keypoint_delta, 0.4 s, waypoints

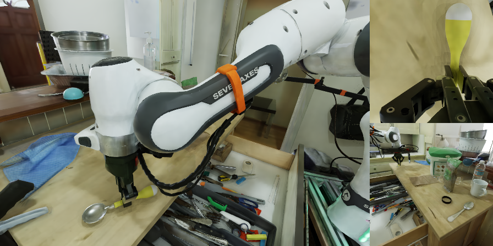R -129 392 322, -2 100 1, 52 1 -85, 14. Camera 423, 3 45 89, 100 -6 0

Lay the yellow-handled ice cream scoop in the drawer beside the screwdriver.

R591457554514500488499499511
